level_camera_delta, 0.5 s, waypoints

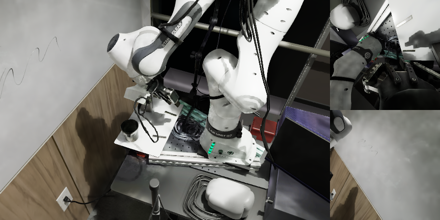R 36 764 734, 58 81 1, -61 43 67, 45. Camera 947, 0 74 67, 100 0 0

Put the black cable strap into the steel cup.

R544565547454500539486
